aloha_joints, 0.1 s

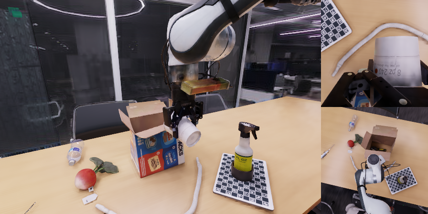R joints 44 -3 -22 -127 -1 120 15, 462 186 276, -8 -2 -100, -11 99 -1, 70. Camera 70 440 512, 88 -38 -30, -40 -92 -2
[0.766, -0.061, -0.384, -2.208, -0.019, 2.088, 0.269, 0.79]

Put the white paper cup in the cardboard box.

[0.772, -0.084, -0.381, -2.122, -0.052, 1.990, 0.029, 0.79]
